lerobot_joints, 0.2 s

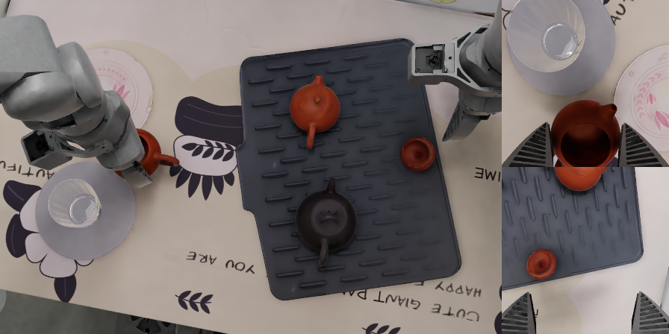R joints 30 -45 -119 -91 19 -33 58, 451 -243 127, 14 -2 -99, 98 14 14, 119. L joints -51 33 155 -109 77 -35 3, 295 209 67, 5 -7 -100, 84 55 0, 84. Base. Camera 91 -9 1035, 22 4 -98, 17 -98 0
{"right_j1.pos": 29.9, "right_j2.pos": -44.8, "right_j3.pos": -118.6, "right_j4.pos": -91.1, "right_j5.pos": 19.1, "right_j6.pos": -33.5, "right_j7.pos": 57.8, "right_grip.pos": 99, "left_j1.pos": -51.2, "left_j2.pos": 32.5, "left_j3.pos": 154.9, "left_j4.pos": -109.3, "left_j5.pos": 76.9, "left_j6.pos": -35.3, "left_j7.pos": 2.6, "left_grip.pos": 70, "forward.pos": 0.0, "left.pos": 0.0, "turn_left.pos": 0.0}

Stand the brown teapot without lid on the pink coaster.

{"right_j1.pos": 29.9, "right_j2.pos": -44.8, "right_j3.pos": -118.6, "right_j4.pos": -91.1, "right_j5.pos": 19.1, "right_j6.pos": -33.5, "right_j7.pos": 57.8, "right_grip.pos": 99, "left_j1.pos": -51.6, "left_j2.pos": 31.9, "left_j3.pos": 156.6, "left_j4.pos": -107.5, "left_j5.pos": 87.4, "left_j6.pos": -32.9, "left_j7.pos": 11.3, "left_grip.pos": 66, "forward.pos": 0.0, "left.pos": -0.1, "turn_left.pos": 0.0}
